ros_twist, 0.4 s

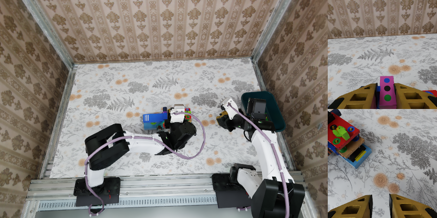R 260 -254 149, 57 48 -67, 65 -76 0, 19. L 303 -52 151, 98 1 -20, 0 -100 -3, 17. Camera -138 -9 939, 49 1 -87, -3 -100 -2

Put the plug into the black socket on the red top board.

right_twist: {linear: {x: 0.000, y: 0.000, z: 0.000}, angular: {x: 0.00, y: 0.00, z: 0.00}}
right_gripper: {position: 0.019}
left_twist: {linear: {x: 0.000, y: -0.001, z: -0.023}, angular: {x: 0.01, y: 0.00, z: 0.00}}
left_gripper: {position: 0.001}
